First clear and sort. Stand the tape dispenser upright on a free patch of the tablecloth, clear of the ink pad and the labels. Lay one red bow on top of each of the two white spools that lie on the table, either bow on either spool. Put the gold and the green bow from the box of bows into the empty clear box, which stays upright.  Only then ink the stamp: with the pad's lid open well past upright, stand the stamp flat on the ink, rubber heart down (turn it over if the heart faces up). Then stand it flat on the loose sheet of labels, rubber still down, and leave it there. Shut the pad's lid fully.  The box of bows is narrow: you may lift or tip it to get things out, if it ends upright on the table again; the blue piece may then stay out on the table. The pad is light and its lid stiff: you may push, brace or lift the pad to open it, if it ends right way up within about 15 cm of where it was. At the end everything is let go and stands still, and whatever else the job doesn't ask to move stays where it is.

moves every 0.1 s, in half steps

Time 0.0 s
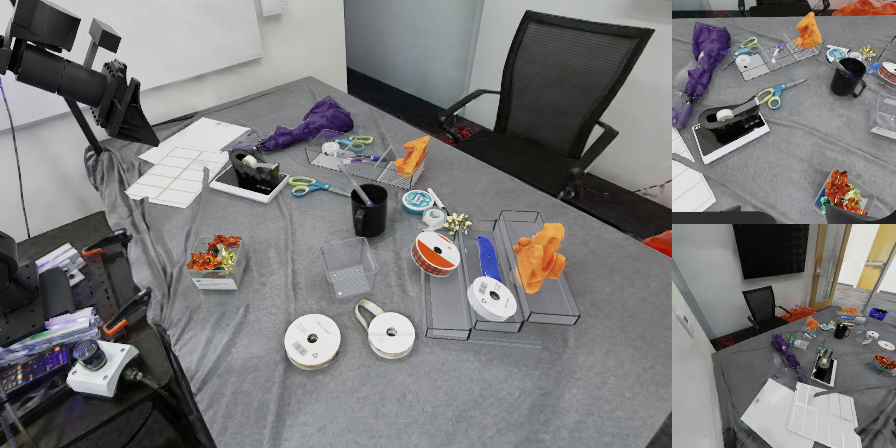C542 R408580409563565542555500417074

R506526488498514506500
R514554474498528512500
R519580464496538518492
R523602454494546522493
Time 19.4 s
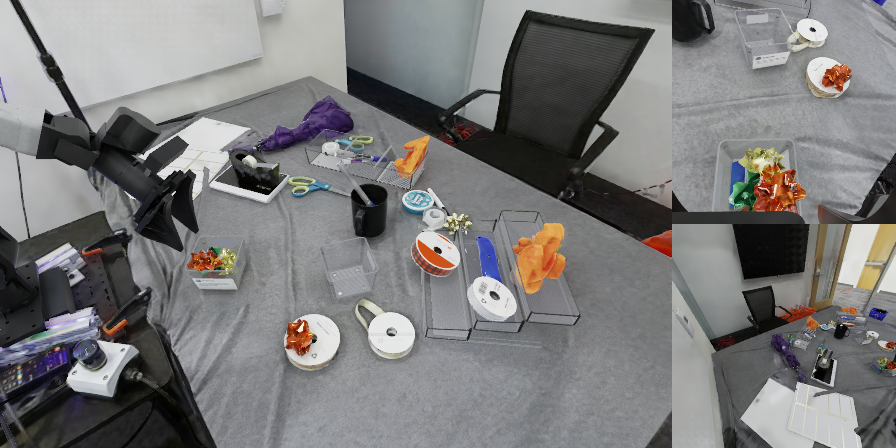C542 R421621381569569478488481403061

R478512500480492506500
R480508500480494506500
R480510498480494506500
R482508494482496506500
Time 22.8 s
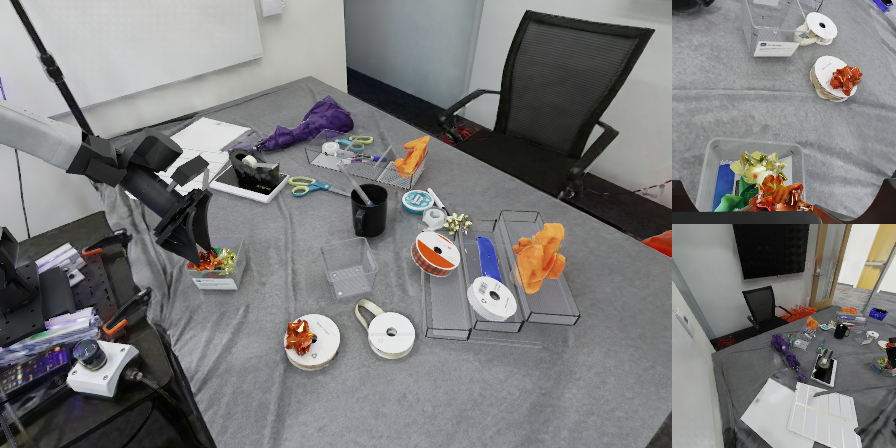C542 R425632379569567473494468405054

R506516504502498502492
R504516502502498502492
R502508502502500500492
R502502502502500500492
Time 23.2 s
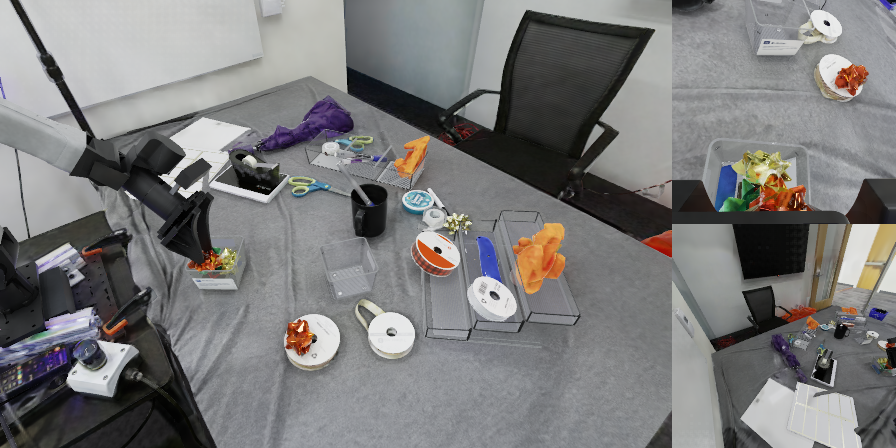C542 R426633380569568474495469405035

R500502502500500500492
R498502500500500502492
R498502498500500502492
R496502498500500502492
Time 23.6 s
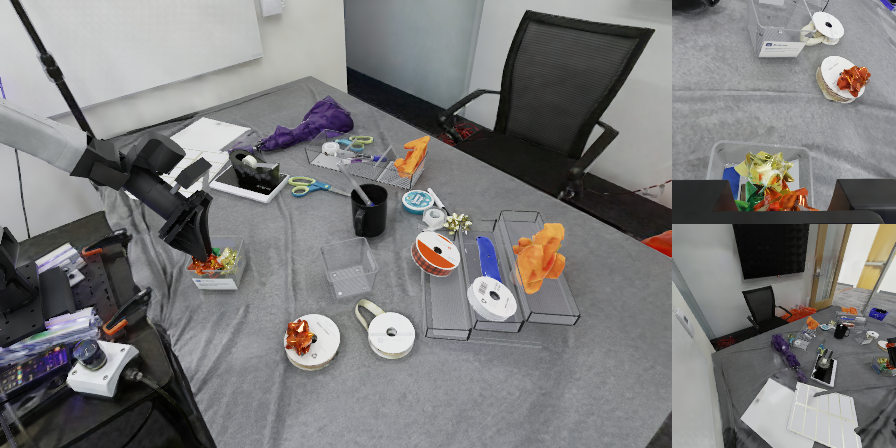C542 R426633380569568475495470405023

R496502496498502502492
R496502498498502502492
R496502496498502502495
R496502496498500502493
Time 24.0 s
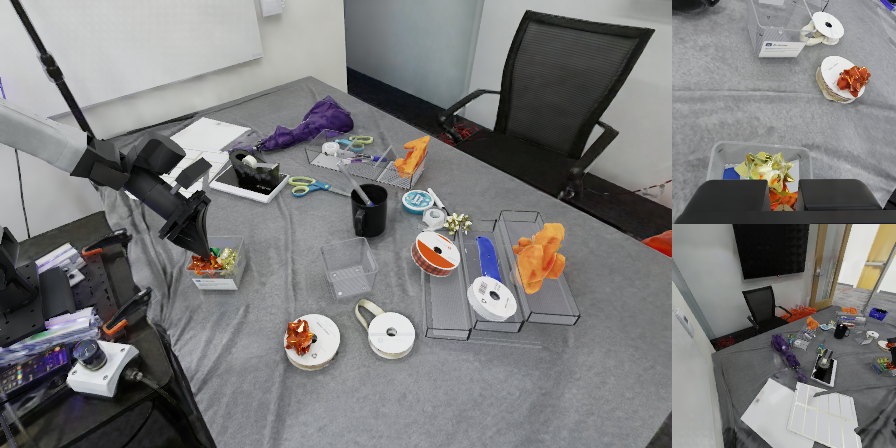C542 R426633380569568475495470405000

R496502496
R496500498
R496502498498500502495
R496502498498500502495
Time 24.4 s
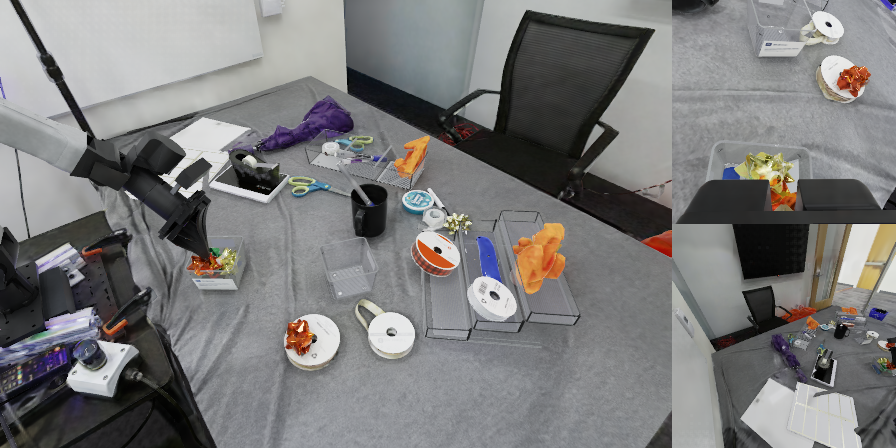C542 R426633380569568475495470405000

R496502498
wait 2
R496460498
R496420498
R502382498
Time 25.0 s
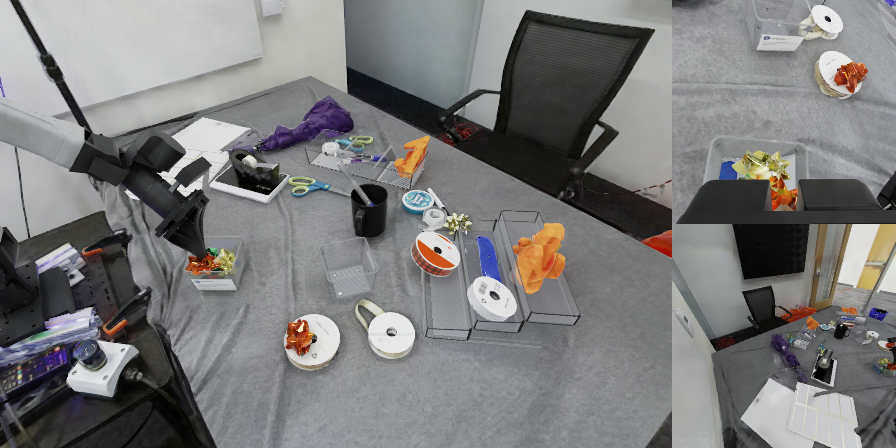C542 R425630379566570473497467406000

R514354500502500492500
R544380489508496486500
R560420473510494486500
R565460465512490488500
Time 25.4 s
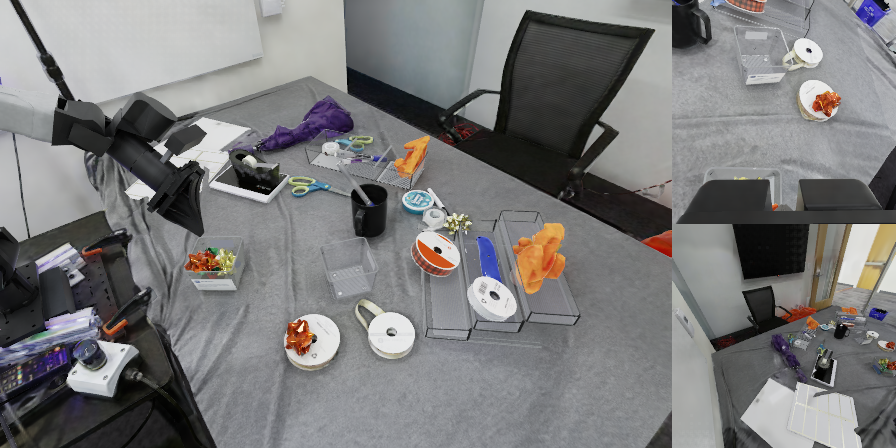C542 R430615376568568474494470405000

R552476485510488490500
R562474505512484484500
R568472513512482480500
R574468511514484478500
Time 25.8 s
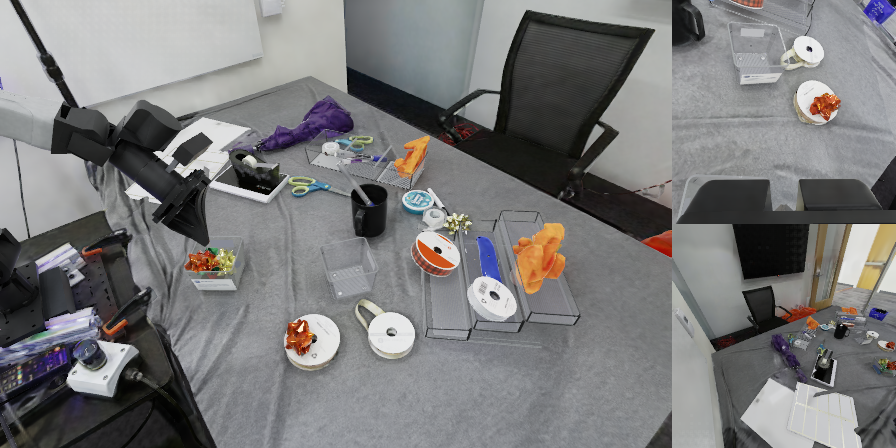C542 R434616372568570478498472404000

R572464505512488476500
R568462509512490476500
R562462511510490478500
R558464511510490478500
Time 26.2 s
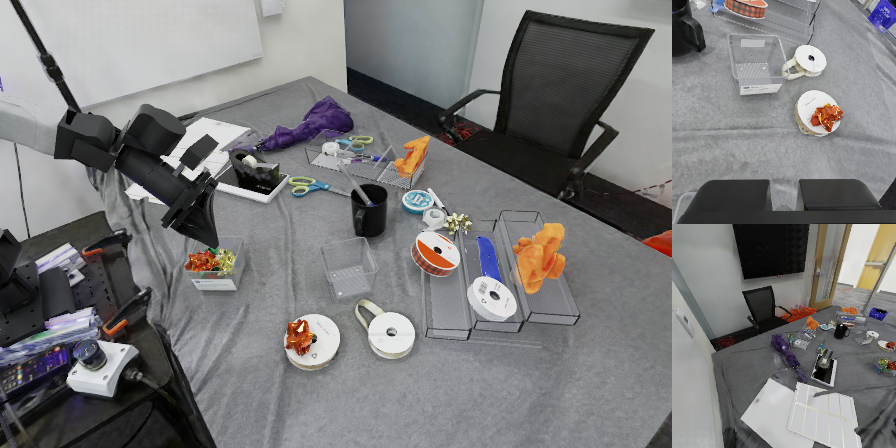C542 R438616370570569481500474403000

R556464509510492478500
R554464509508492478500
R554464509508492480500
R548464511508492480500
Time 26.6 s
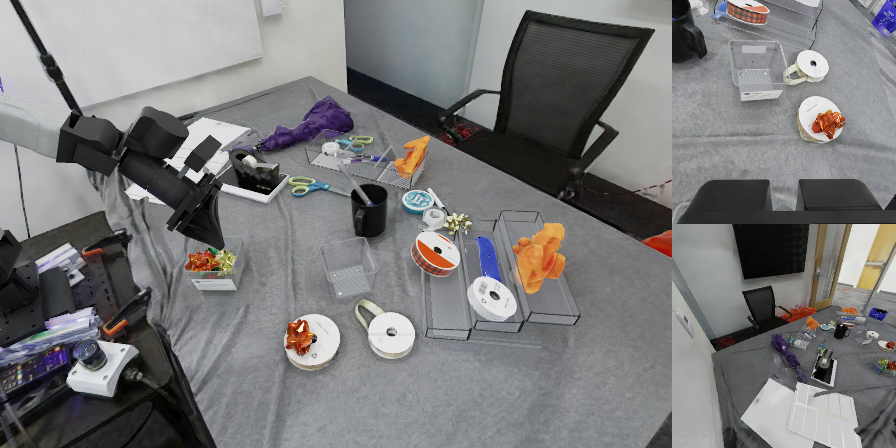C542 R441616370571569484501476403000

R544462511506494480500
R538464513506496482500
R536464513506496482500
R536464513506496482500
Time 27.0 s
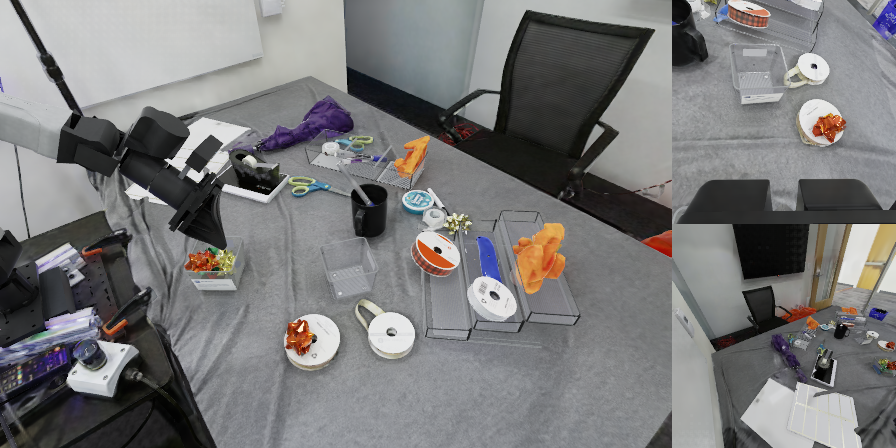C542 R442616370572568485502477403000

R536466513506496482500
R532468511504496484500
R524476506502498488500
R512488502502500494500
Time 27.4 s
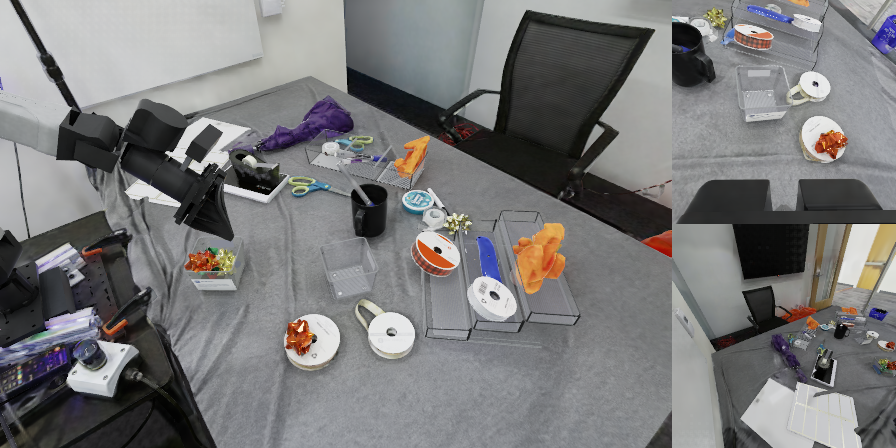C542 R446612371576563488502479402000

R502498500
R498502498
R496504498
R496504498
R496504500
R496504500
R496504500
R496504498
R496504500
R496504500
R470514509496502504519
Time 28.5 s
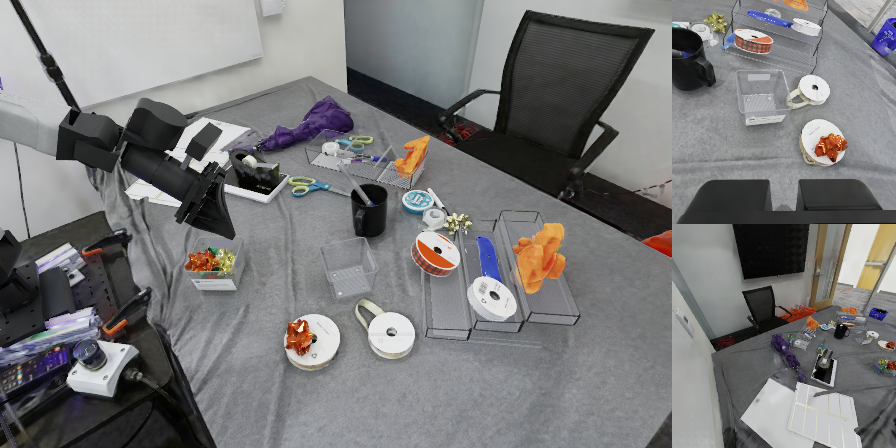C542 R446612371577563488501479402004

R444524519494504506519
R420534527492508510513
R407532532492510508518
R409520528492512506519
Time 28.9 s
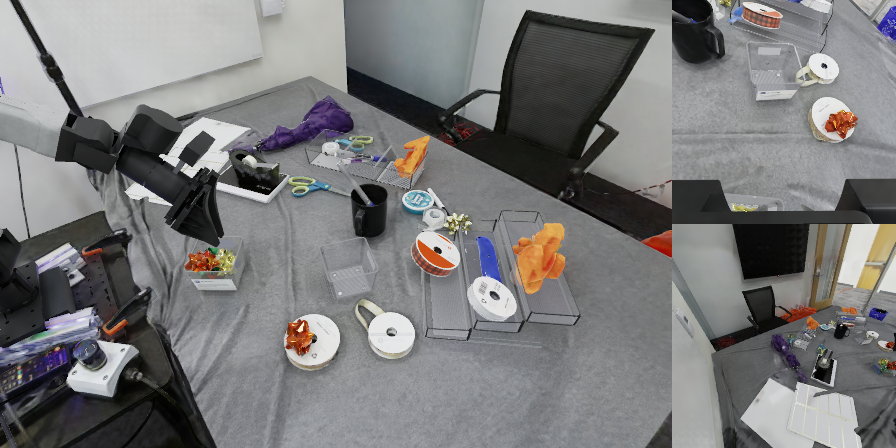C542 R436618377573567485502476403036

R416516519490514504510
R436510507492514502500
R442512501492514502518
R448510499494512502519
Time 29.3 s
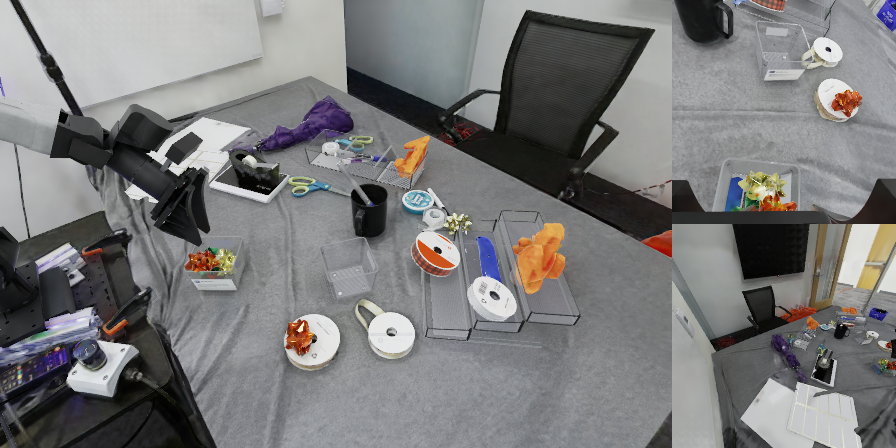C542 R428621381571568481500473404054

R448508499494512502510
R452506499494510502500
R458504499494508500500
R464504495494508500500
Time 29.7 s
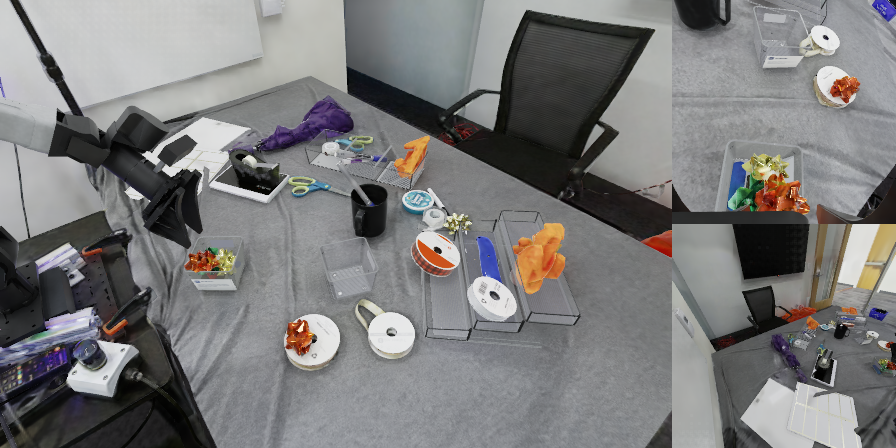C542 R422622382569569478497471404059

R466504493494506500500
R470502495496506500500
R470502495496506500500
R470502497496504500500
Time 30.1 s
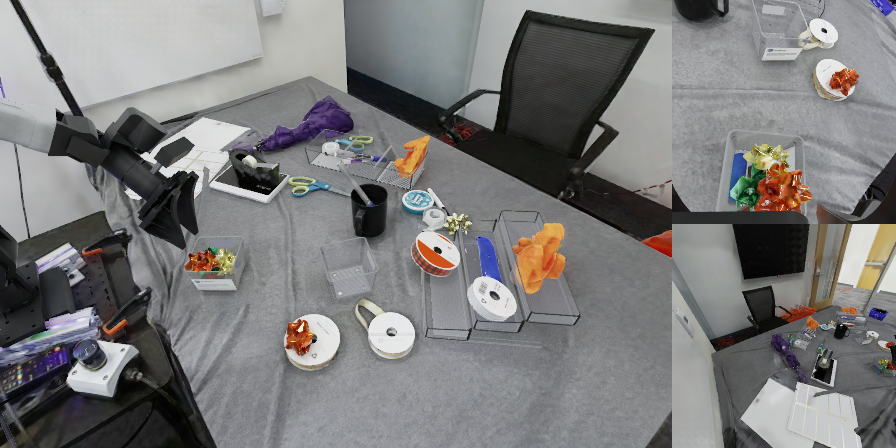C542 R420623383568569476496470405059

R474500496
R480498492
R484496490
R488494490
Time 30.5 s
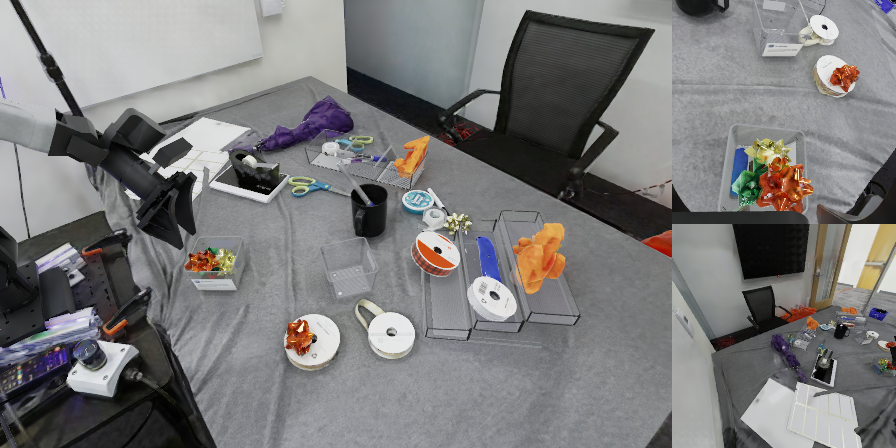C542 R418624383568569475496470405059

R488494492
R488494492
R488496492
R492498496
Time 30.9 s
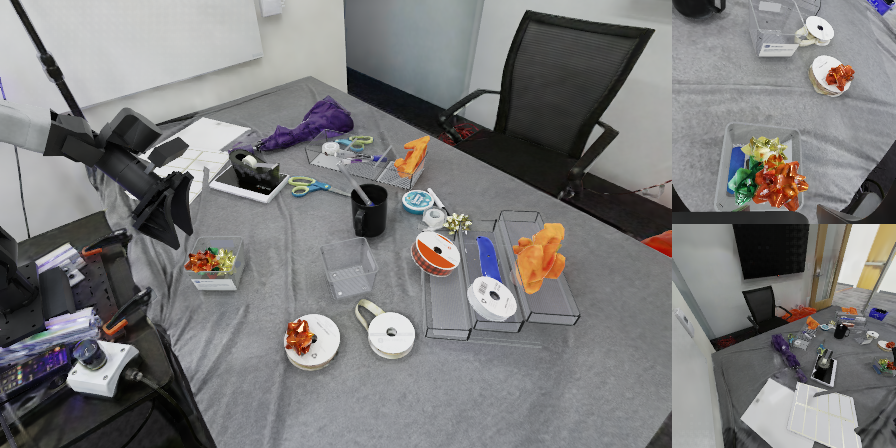C542 R417623382568568474495469405059

R496500498
hold
hold
hold
R512526498
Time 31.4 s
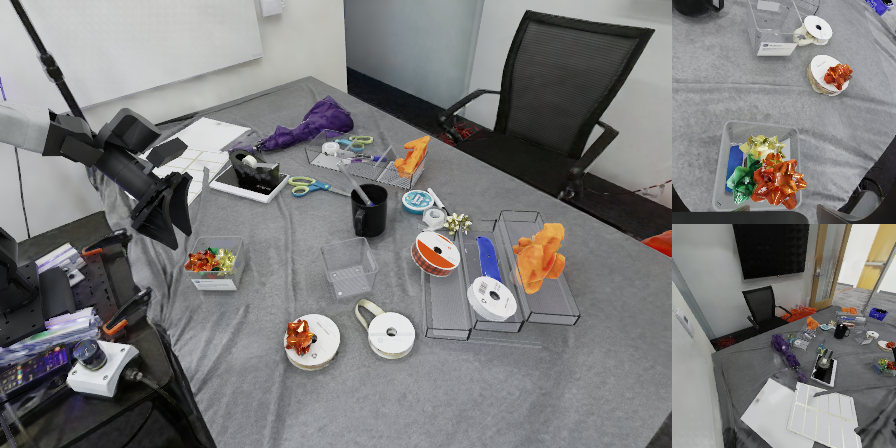C542 R417623382568568474495469405059

R524550496
R536562493
R548562491
R552542495504496496500
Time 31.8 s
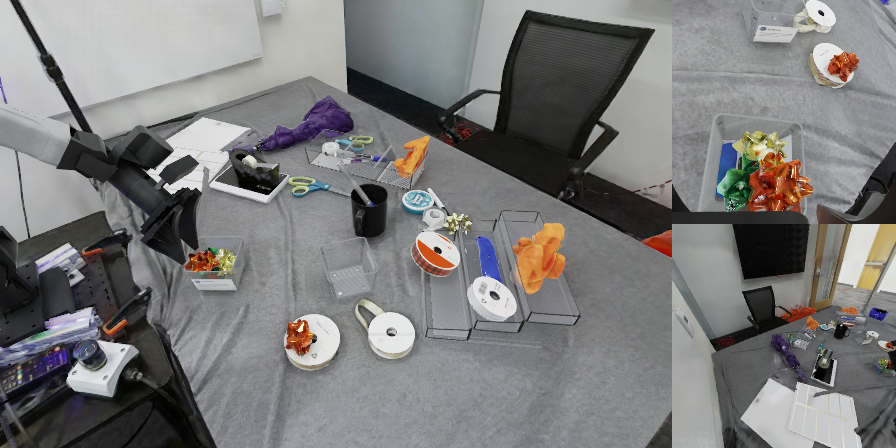C542 R419632379566569471494466406059

R554528503506494494500
R540518509506492494500
R528512510506492496500
R520508510504494498495
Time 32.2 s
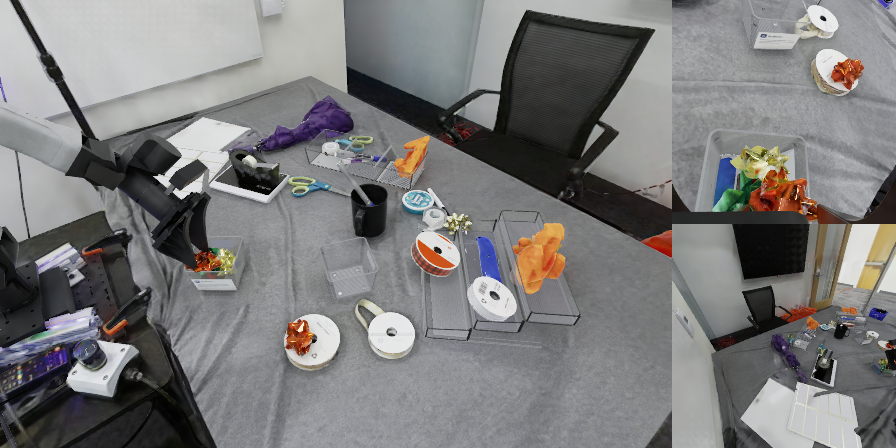C542 R423633379568568472494467406057

R516508508504496500495
R512510506504496500492
R512510506504496500492
R510508504504496500495
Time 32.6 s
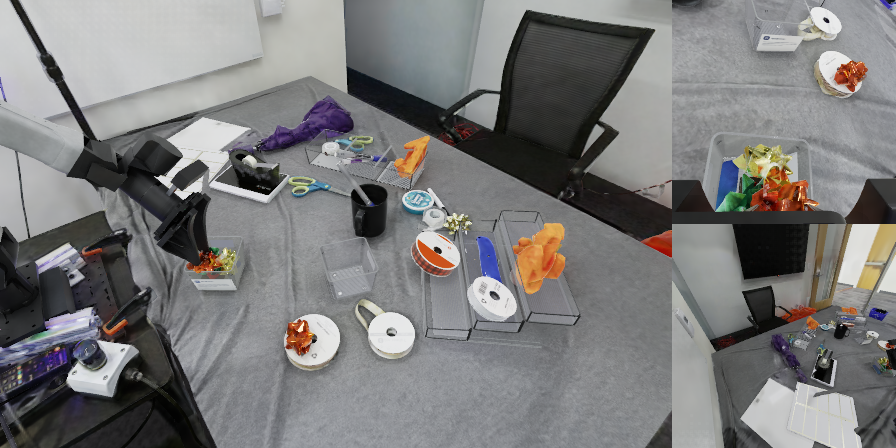C542 R424634380568568474495468405043

R508504504502498500492
R504502504502498500492
R502502502500500500492
R502500502500500500492
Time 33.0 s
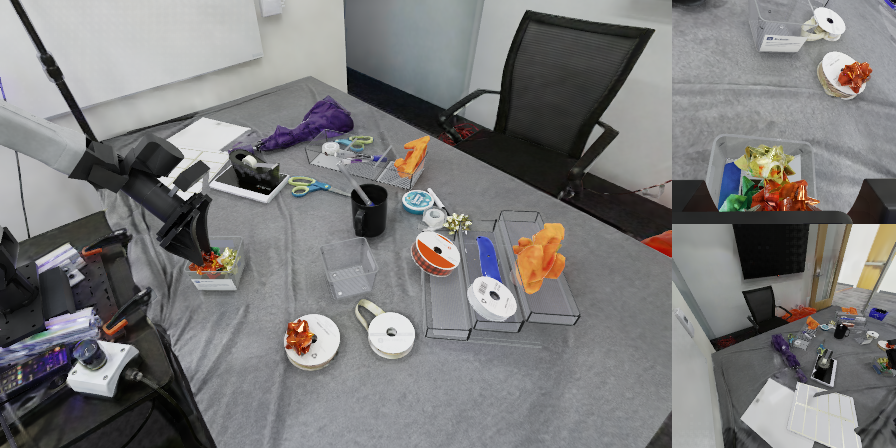C542 R425635380569568475496469405038

R500500500500500500495
R500498500500500500495
R500458500500500500506
R498416500
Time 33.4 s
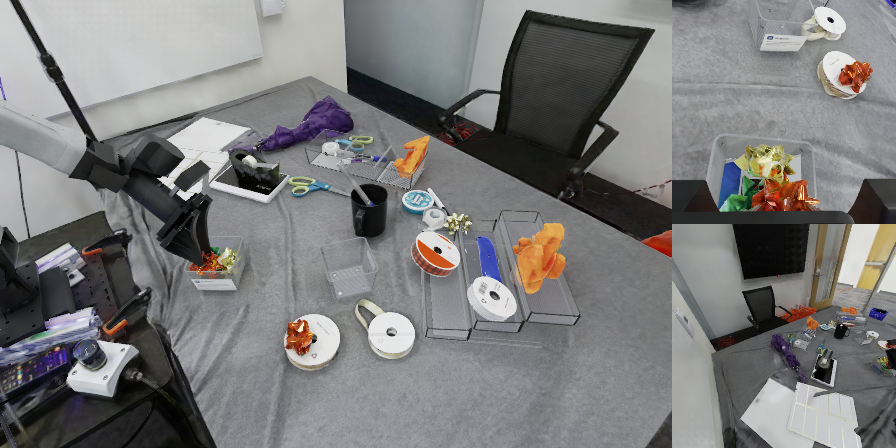C542 R425634380568569475496469405038

R502380498
R506356496
R526392478504498496500
R537442461504494498500
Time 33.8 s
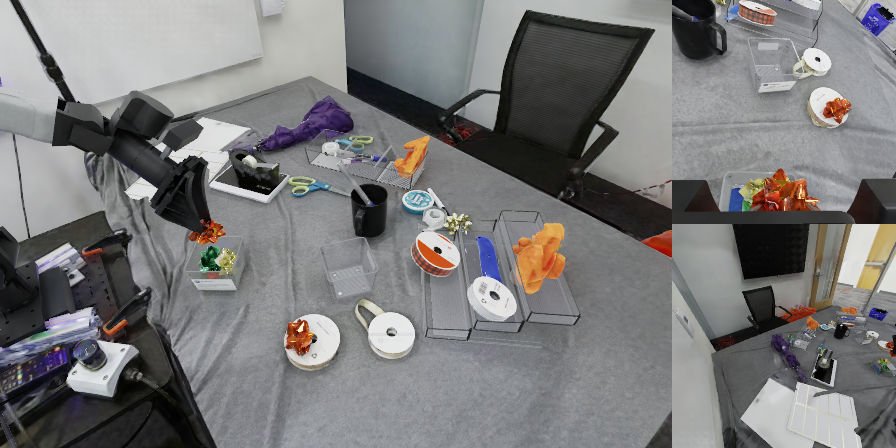C542 R431614381573565478494473404037

R539484451502490502500
R527496468500490502500
R536494489504486498500
R542492497506488494500
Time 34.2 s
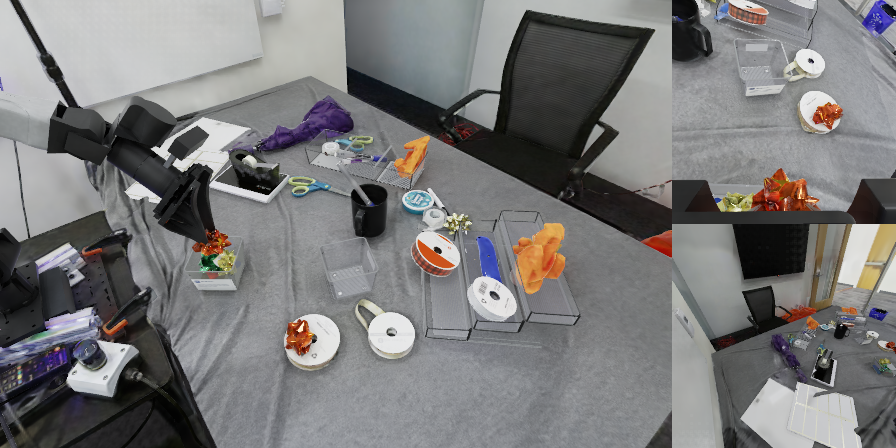C542 R435615374572567480498474403037

R546488495506490492500
R544484491504492490500
R538484495504492490500
R534484499504494490500
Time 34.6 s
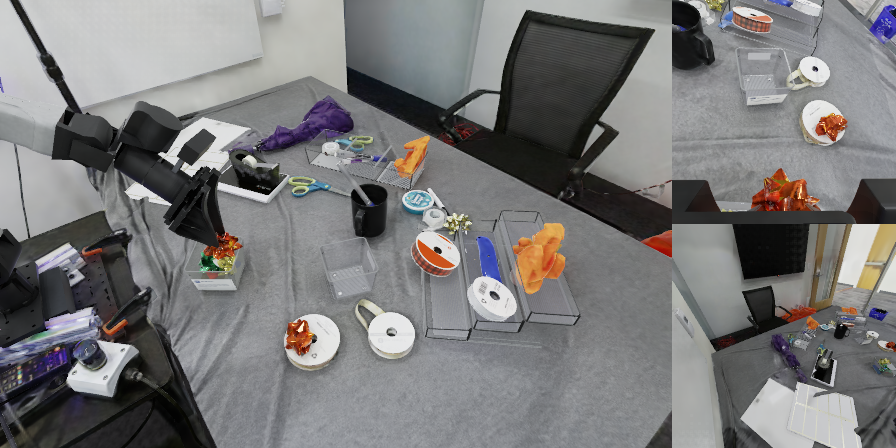C542 R440615372574566484500477403037

R532484497504496492500
R530484497504496492500
R530484495502496492500
R526484494502496492500
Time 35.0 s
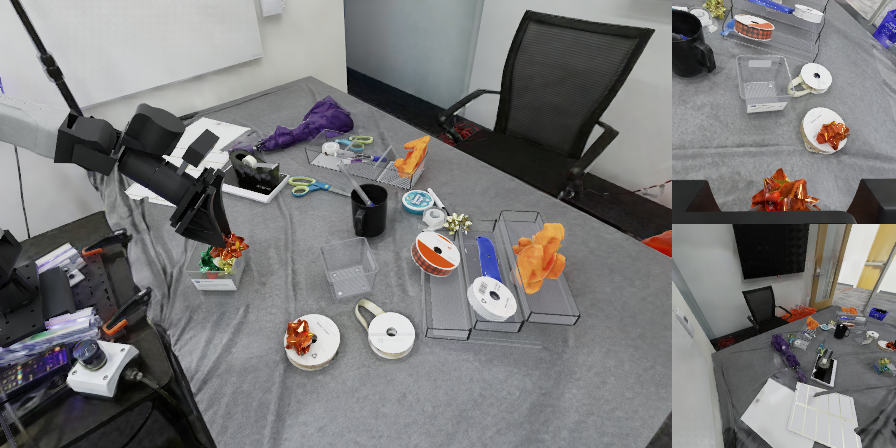C542 R443615371575565487502479402037

R522486498502498494500
R516486500
R512486500
R510486500500500496492
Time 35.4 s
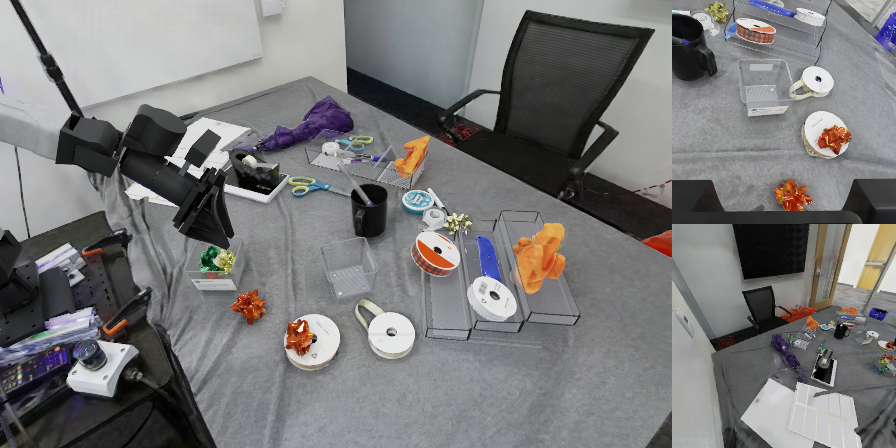C542 R444615371576565488503479402029

R508488498500500496492
R508488498498500496492
R500500500500500500492
R500500500500500500492
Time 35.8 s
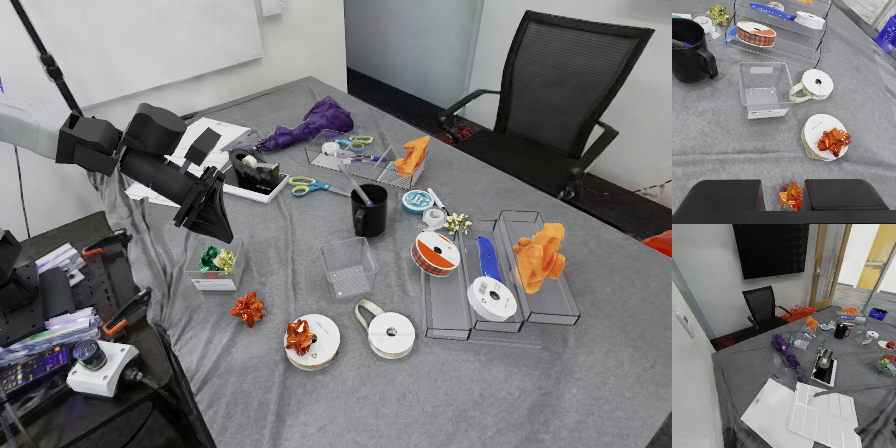C542 R445614371576564489503479402008

R498502500500500500496
R498502500500500500495
R498502500500500500496
hold
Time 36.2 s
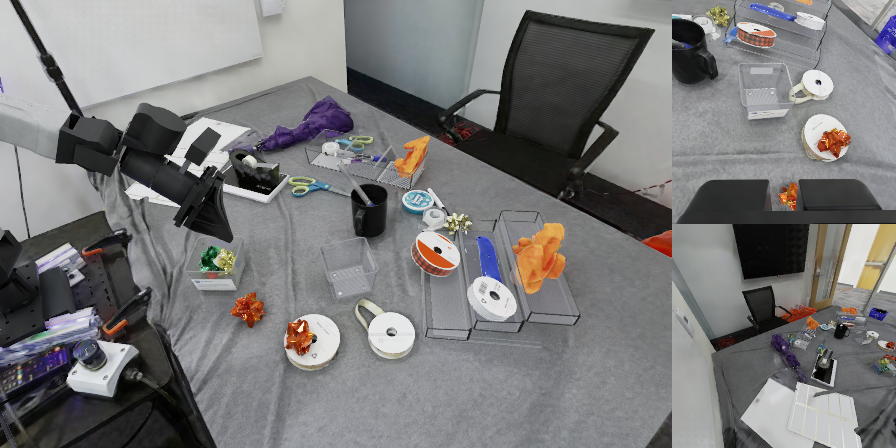C542 R445614371576564489503479402000

hold
R488518482504490508518
R481534464510480516518
R471548447514472522535
R461560447514466528517
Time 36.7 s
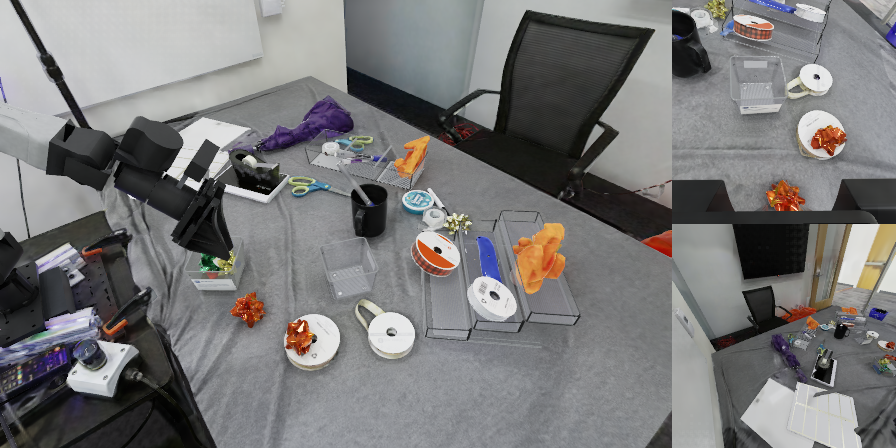C542 R445616363574567495508484402033

R455562463514460528529
R454562481514458528517
R454562491514462528510
R458550503510472524500
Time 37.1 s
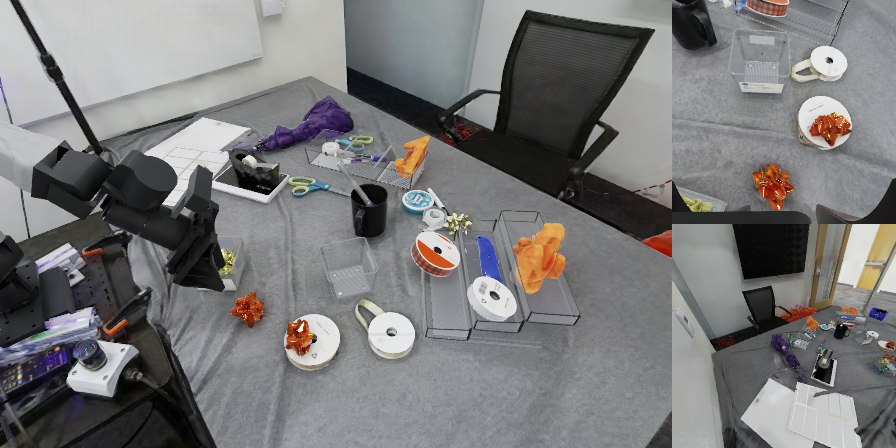C542 R442622356568573509523491403057

R462542505510476522517
R468532503508480518518
R472528496508482516509
R476524492506486516500
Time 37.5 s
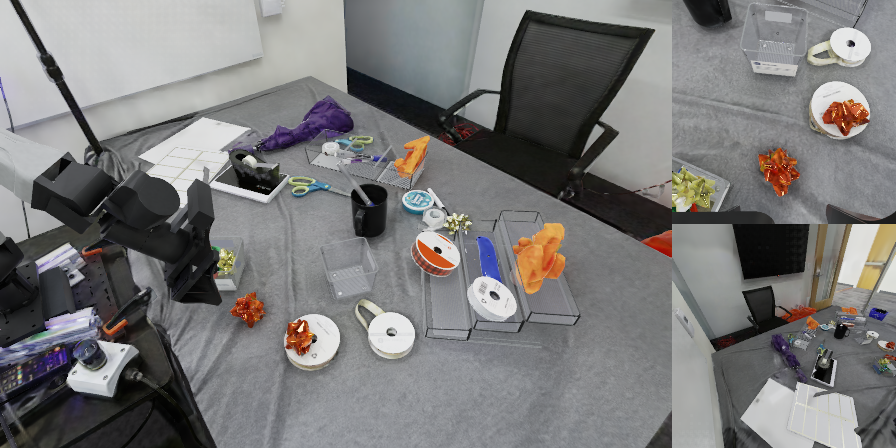C542 R439626355562577517532496405075

R480518494506486514500
R482514498506488512500
R480516496506488512500
R480516498506490512500
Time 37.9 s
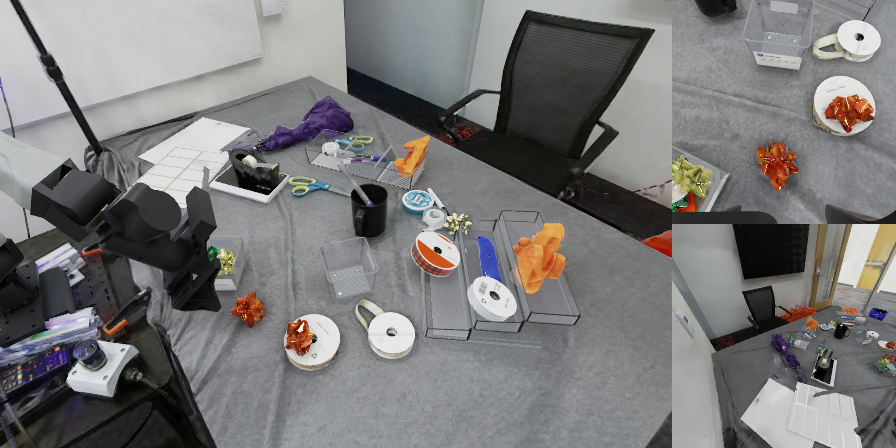C542 R438628353559578521536498407074

R482512502504492510500
R484508506504494508500
R486506508504496506500
R488504506504498506500
